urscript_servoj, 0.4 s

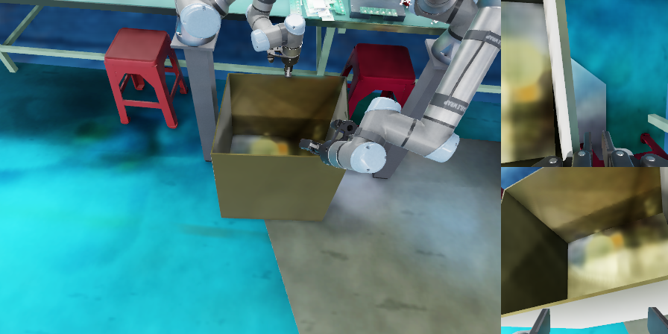R joints 66 -142 -86 -72 57 175, -416 10 685, 60 32 -73, -3 -91 -42, 87. L joints 203 -146 -140 22 103 204, 80 108 572, 25 0 -97, 97 0 25, 13. Camera -1091 153 1555, 56 5 -83, 11 -99 1
servoj([1.1567, -2.4827, -1.4930, -1.2491, 1.0022, 3.0492]) # right
rq_move(2) # right
servoj([3.5485, -2.5502, -2.4429, 0.3808, 1.8017, 3.5563]) # left
rq_move(216) # left

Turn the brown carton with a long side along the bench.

servoj([1.1551, -2.4796, -1.5063, -1.2508, 0.9839, 3.0472]) # right
rq_move(1) # right
servoj([3.5564, -2.5706, -2.4314, 0.4136, 1.8472, 3.5700]) # left
rq_move(255) # left
